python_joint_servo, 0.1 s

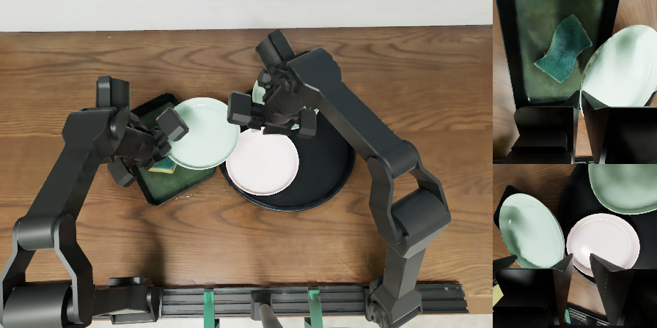R joints 29 120 106 -66 -17 33, 364 8 139, 1 35 -94, -4 -94 -35, 24. L joints 3 91 64 -51 17 -35, 318 220 111, 21 -28 -94, 57 -75 35, 0. Camera 63 34 781, 33 1 -95, 0 -100 0
right.servo_j([0.507, 2.087, 1.850, -1.147, -0.297, 0.573])
right.gripper.move(0.024)
left.servo_j([0.061, 1.596, 1.117, -0.896, 0.297, -0.615])
left.gripper.move(0.000)

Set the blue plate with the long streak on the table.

right.servo_j([0.471, 1.903, 1.574, -1.029, -0.279, 0.670])
left.servo_j([0.259, 1.573, 1.084, -0.899, 0.294, -0.590])
